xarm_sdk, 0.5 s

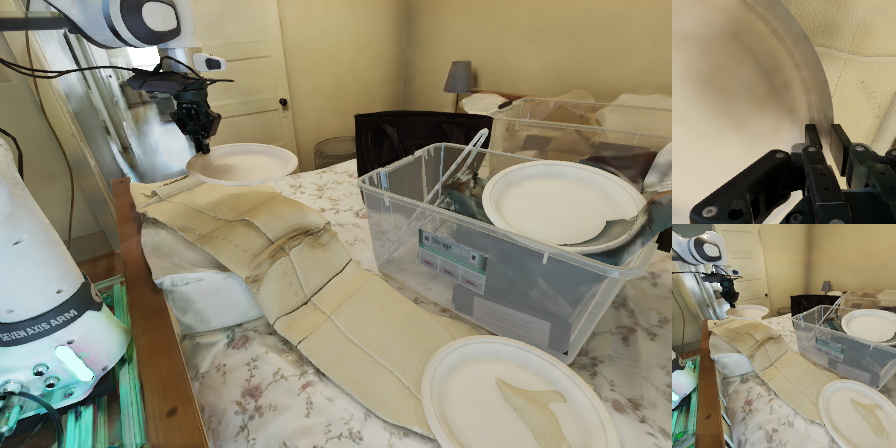R 327 297 316, -2 0 -100, -59 81 1, 14. Camera 187 -546 560, 45 73 -52, 84 -54 -4
arm.set_servo_cartesian([327.5, 296.7, 315.8, 179.4, -0.8, -144.0])
arm.set_gripper_position(138)

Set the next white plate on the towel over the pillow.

arm.set_servo_cartesian([283.8, 362.4, 305.7, 179.4, 0.8, -144.6])
arm.set_gripper_position(0)
